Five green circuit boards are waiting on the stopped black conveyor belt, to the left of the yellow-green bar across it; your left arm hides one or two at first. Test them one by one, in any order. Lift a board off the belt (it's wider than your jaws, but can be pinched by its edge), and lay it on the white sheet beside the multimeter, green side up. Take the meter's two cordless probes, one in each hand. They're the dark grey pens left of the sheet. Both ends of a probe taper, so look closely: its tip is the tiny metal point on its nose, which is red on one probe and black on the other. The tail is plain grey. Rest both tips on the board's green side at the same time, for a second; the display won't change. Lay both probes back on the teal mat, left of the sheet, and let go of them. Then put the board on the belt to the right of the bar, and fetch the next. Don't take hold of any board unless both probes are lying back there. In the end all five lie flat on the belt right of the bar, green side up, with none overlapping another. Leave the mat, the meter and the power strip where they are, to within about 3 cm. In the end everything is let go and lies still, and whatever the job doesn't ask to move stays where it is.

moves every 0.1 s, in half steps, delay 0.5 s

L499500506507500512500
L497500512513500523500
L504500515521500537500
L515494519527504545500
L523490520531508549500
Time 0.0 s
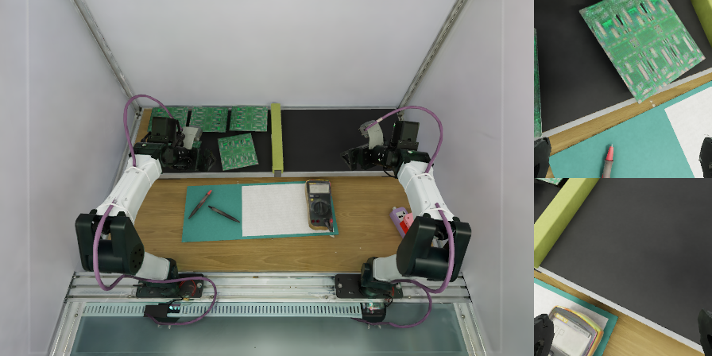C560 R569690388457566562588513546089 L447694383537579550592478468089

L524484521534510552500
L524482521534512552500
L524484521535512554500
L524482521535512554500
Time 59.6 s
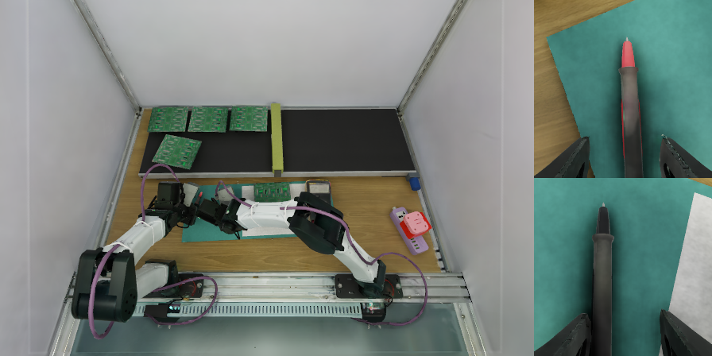C560 R472734353495583556592482534043 L434730357511583555595508469042

R531430494530478477505 L487442538525526526505
R541440488532476470508 L483444544529530531507
R537438486534474468506 L483446549533534535500
R537438486535474470509 L485444552535538538507
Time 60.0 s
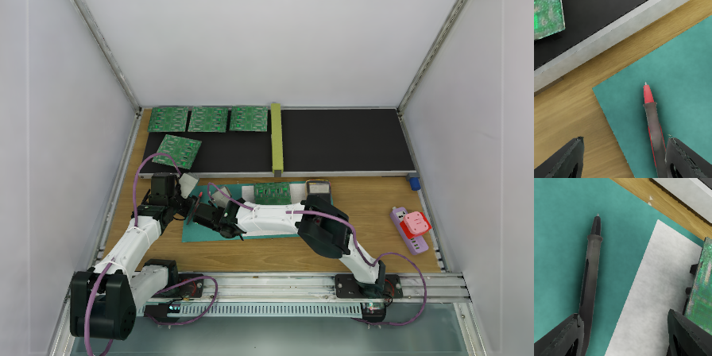C560 R474723352500576565582463543051 L433717362509575565588525459048

R540438486537474469506 L485446552535540538505
R543440487537474469508 L486452550537540540507
R541442488535474467505 L486456547537540540500
R540442486535474467508 L487458545535540541507
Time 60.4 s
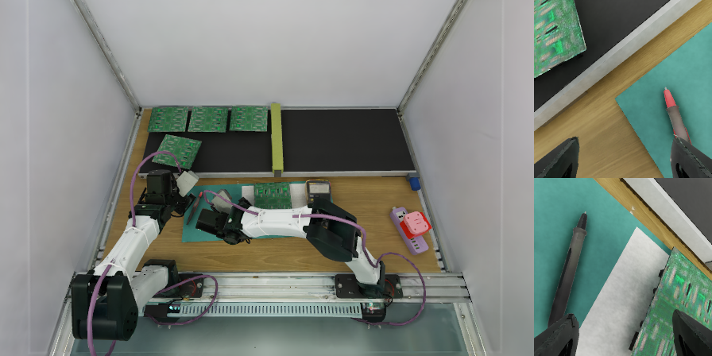C560 R479718349502568574567445549060 L429713366506570571578541453056

R540442486537474469505 L487464541535540541505
R539444485535474470508 L488464540533540542507
R536444484536474472506 L487464538533540542500
R527446486535476477509 L490460539533540542507
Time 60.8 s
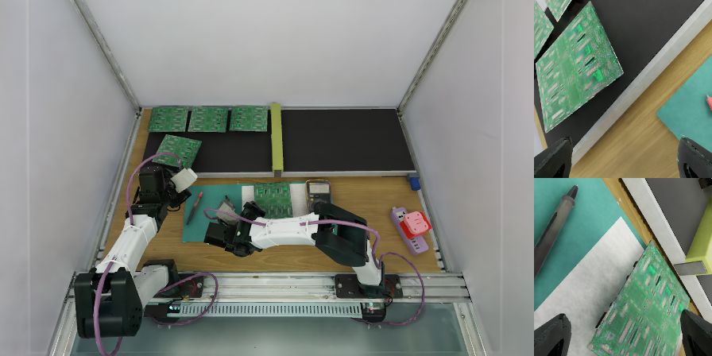C560 R485716346503559581550429550069 L426708372505561579564559450063

R523448487536476482505 L488456540536540543500
R525478496533480484507 L490456539535538541507
R531506507528484483505 L490454539535538541500
R521506511523492490500 L498460530530530532500
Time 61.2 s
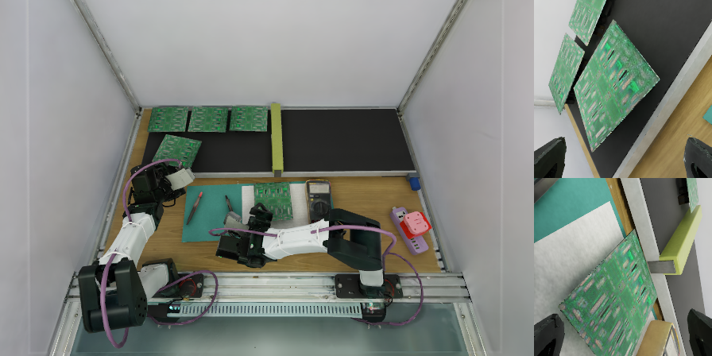C560 R493714342500547588525415545079 L422704378508550586541577452073

R513516513512496493500 L495456532533530535500
R505526516506498495500 L491452537537530537500
R511530511503500490500 L482480542535528538508
R520526510502502486500 L479504544531524537508
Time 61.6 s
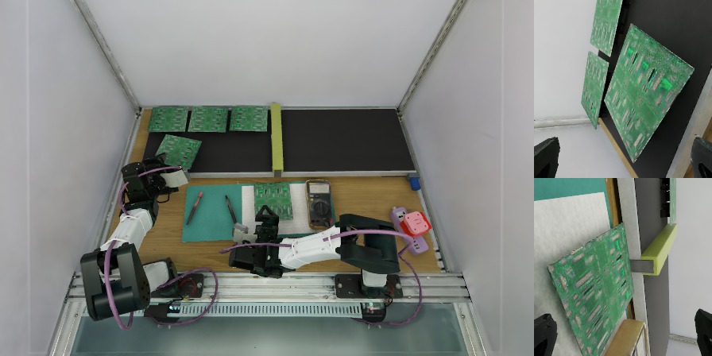C560 R498715340494537593509408538086 L418701382512542590523587456079

R513506507501502492500 L490498536527520527505
R508496507 L501502524519514518500
R508494507 L508500514513510510500
R508494507 L509514511507506505500
